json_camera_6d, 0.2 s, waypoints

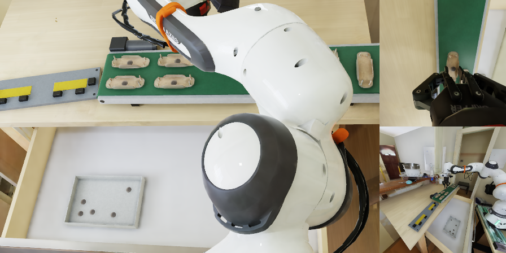R 29 -185 975, 19 51 84, -13 86 -50, 32. Camera 848, -17 -49 -85
{"arm": {"position": [0.029, -0.185, 0.975], "rotation": [0.974, 0.014, -0.226, -0.128, 0.857, -0.498], "gripper": 0.032}}

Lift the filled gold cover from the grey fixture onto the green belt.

{"arm": {"position": [0.083, -0.171, 0.998], "rotation": [0.979, 0.005, -0.205, -0.105, 0.869, -0.483], "gripper": 0.015}}
